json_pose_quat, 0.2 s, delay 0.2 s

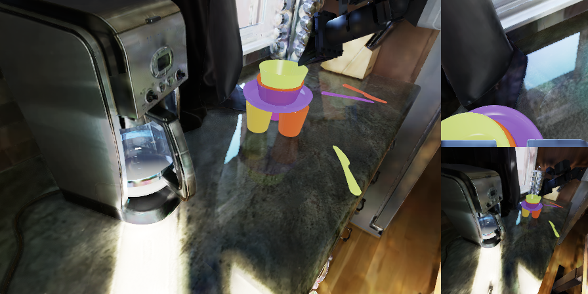R 557 -97 179, 85 -16 -51, -31 -92 -24, 0. Camera 271 548 411, 52 -60 -60, -75 -66 2
{"arm": {"position": [0.557, -0.097, 0.179], "rotation": [0.024, -0.845, 0.200, -0.496], "gripper": 0.000}}

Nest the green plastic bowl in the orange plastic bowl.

{"arm": {"position": [0.564, -0.100, 0.163], "rotation": [0.022, -0.845, 0.204, -0.494]}}
